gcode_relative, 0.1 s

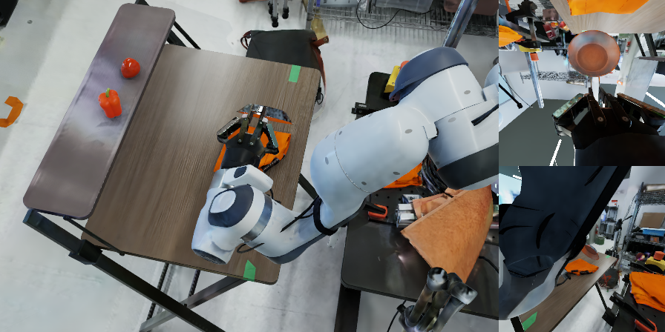R 574 50 192, -2 -100 5, 100 -2 -2, 22. Camera 402 798 1173, 13 -52 -84, -97 -25 0

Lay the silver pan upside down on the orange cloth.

G91 G1 X-0.3 Y0.2 Z-3.1 A0.1 B-0.2 C-0.1 S0.0
